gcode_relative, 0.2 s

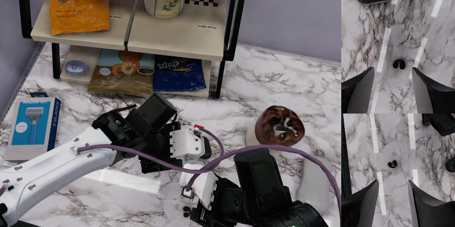R 229 -59 150, 1 69 -72, 100 -5 -3, 46. L 327 60 69, 15 -47 -87, -96 -30 0, 57. Camera 156 -5 777, 38 10 -92, 25 -97 0

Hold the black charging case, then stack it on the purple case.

T1 G91 G1 X0.0 Y0.0 Z0.0 A0.0 B0.0 C0.0 S45.9
T2 G91 G1 X14.2 Y-14.5 Z2.3 A-7.6 B-2.7 C1.6 S97.5
